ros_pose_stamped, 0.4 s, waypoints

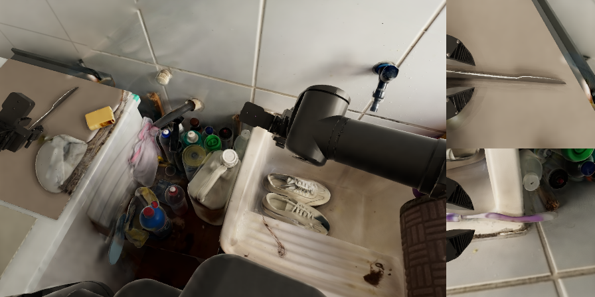R 566 11 51, 56 12 -82, 83 -12 55, 24. L 347 712 29, 58 34 -74, -14 -85 -50, 28. Camera 106 32 751, 43 15 -89, 32 -95 0
right_pose: {position: {x: 0.5657, y: 0.0109, z: 0.0510}, orientation: {x: 0.703, y: 0.645, z: 0.261, w: 0.150}}
right_gripper: {position: 0.0239}
left_pose: {position: {x: 0.3472, y: 0.7117, z: 0.0288}, orientation: {x: -0.922, y: 0.146, z: -0.277, w: 0.227}}
left_gripper: {position: 0.0275}

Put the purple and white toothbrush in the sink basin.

right_pose: {position: {x: 0.5775, y: 0.0141, z: 0.0253}, orientation: {x: 0.709, y: 0.637, z: 0.260, w: 0.154}}
right_gripper: {position: 0.0233}
left_pose: {position: {x: 0.3473, y: 0.6880, z: 0.0769}, orientation: {x: -0.923, y: 0.146, z: -0.275, w: 0.226}}
left_gripper: {position: 0.0280}
